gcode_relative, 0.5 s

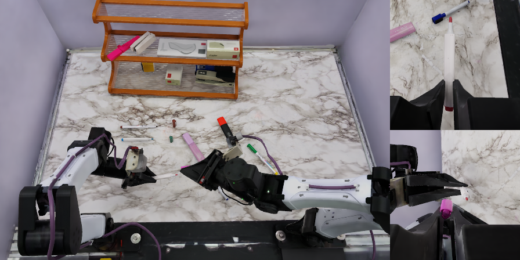R 155 56 171, 61 72 -33, 0 -42 -91, 11. L 162 164 100, -3 -93 -37, -100 3 0, 12. Camera -159 46 962, 49 -1 -87, -2 -100 0

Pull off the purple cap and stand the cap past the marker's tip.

T1 G91 G1 X0.0 Y-15.1 Z6.9 A-0.5 B-0.2 C0.1 S0.0
T2 G91 G1 X0.6 Y0.1 Z-0.1 A0.0 B0.0 C0.0 S0.0
